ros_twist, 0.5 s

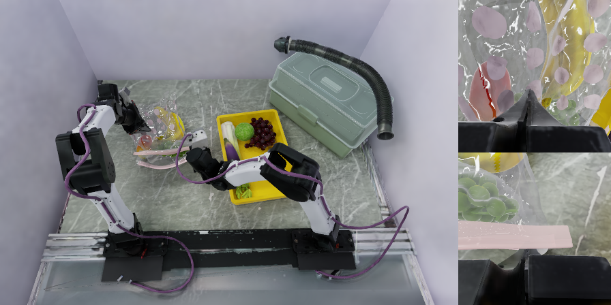R 317 118 41, 83 36 -43, 39 -92 0, 0. L 409 300 90, 50 -30 -81, 28 -84 47, 0. Camera -206 22 942, 51 -2 -86, -2 -100 1

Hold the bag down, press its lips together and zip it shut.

right_twist: {linear: {x: -0.008, y: 0.028, z: 0.000}, angular: {x: 0.00, y: 0.00, z: -0.02}}
right_gripper: {position: 0.000}
left_twist: {linear: {x: 0.000, y: 0.000, z: 0.000}, angular: {x: 0.01, y: 0.00, z: 0.00}}
left_gripper: {position: 0.000}
